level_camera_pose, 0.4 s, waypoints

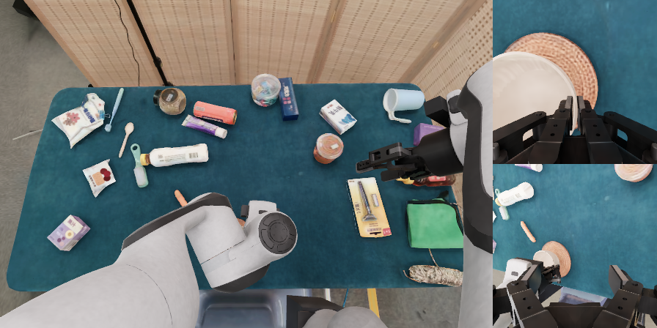R 259 514 179, -51 86 4, 86 52 -6, 72. L 5 780 55, -14 99 1, 99 14 -7, 5. Camera 854, 0 93 36, 100 1 0
R565628295449586504586552494072 L501695264486599501599514493005

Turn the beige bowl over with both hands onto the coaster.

R565628295449586504586551494072 L501696264486599501599514493000
